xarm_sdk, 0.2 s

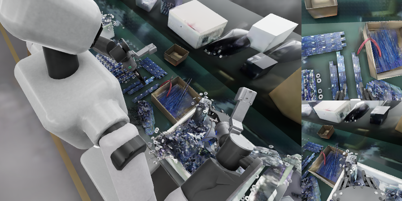R 377 -305 247, 67 42 -62, 40 -90 -17, 31. L 314 109 98, 29 -14 -95, -16 -98 10, 39. Camera -14 -338 807, 34 38 -86, 75 -66 0
right.set_servo_cartesian([377.0, -305.1, 246.7, -164.4, -49.9, 12.0])
right.set_gripper_position(371)
left.set_servo_cartesian([313.8, 108.9, 97.9, 174.0, -17.7, -7.5])
left.set_gripper_position(467)

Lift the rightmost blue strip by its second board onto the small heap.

right.set_servo_cartesian([360.7, -287.7, 237.6, -163.1, -48.6, 11.5])
right.set_gripper_position(362)
left.set_servo_cartesian([290.4, 98.0, 90.1, 175.7, -12.8, -6.9])
left.set_gripper_position(460)
